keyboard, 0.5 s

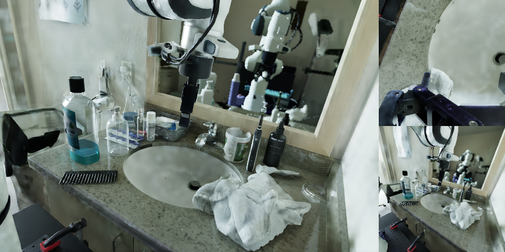R 8 207 525, -11 99 1, 8 0 100, 87. Camera 427, 4 39 92, 100 -10 0

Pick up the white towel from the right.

> d115 f40 s70 k2 e34 l4
